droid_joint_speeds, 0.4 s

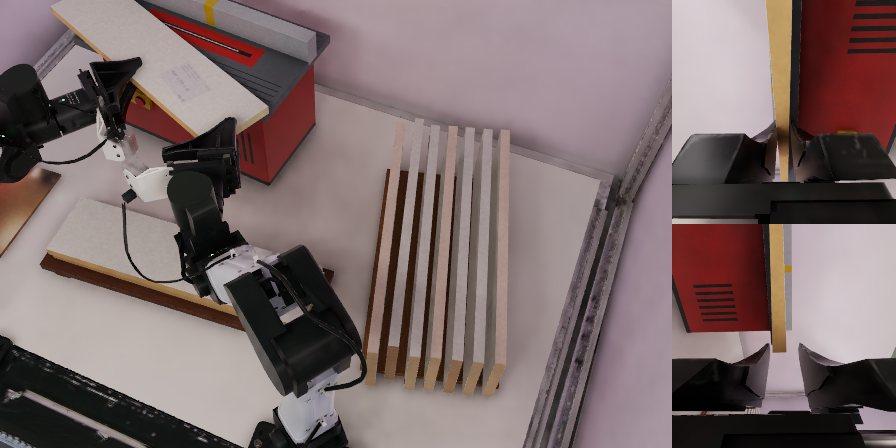R joints 50 86 39 47 27 -89, 348 -50 245, 91 41 1, 0 -1 100, 40. L joints -15 89 40 48 28 90, 435 144 238, 74 -68 0, 0 0 -100, 15. Camera -309 -439 1073, 55 18 -82, 31 -95 0

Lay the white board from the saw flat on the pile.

[-0.15, -0.41, -0.30, -0.14, -0.12, 0.06, 0.53, 0.00, 0.00, 0.00, 0.00, 0.00, 0.00, 1.00]
